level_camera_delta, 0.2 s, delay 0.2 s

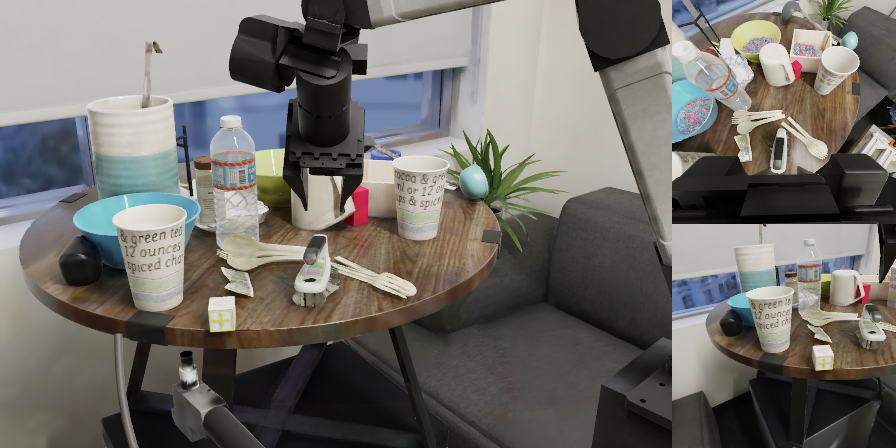R -15 273 781, 0 78 63, 100 3 -3, 39. Camera 405, 0 36 93, 100 0 0

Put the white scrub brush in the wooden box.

R475534495515518498501
